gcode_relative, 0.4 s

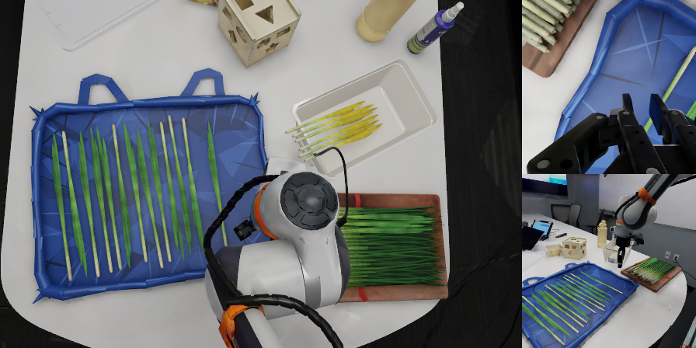R 469 88 122, -1 2 -100, -54 84 2, 23. Camera 435 198 853, 17 -15 -97, -1 -99 15

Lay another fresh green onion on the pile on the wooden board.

G91 G1 X8.5 Y51.2 Z-50.1 A-0.4 B-0.1 C-13.8 S21.9
